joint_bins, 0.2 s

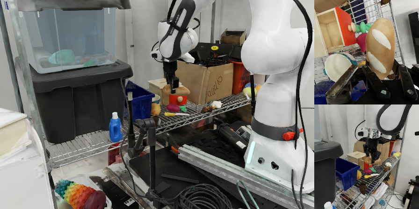R joints -4 27 -1 -121 -24 156 -60, 619 -66 152, 16 -19 -97, -95 22 -20, 50. Camera -428 650 569, 80 -48 -37, -52 -85 -1

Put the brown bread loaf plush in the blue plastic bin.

112 129 149 143 159 121 112 28
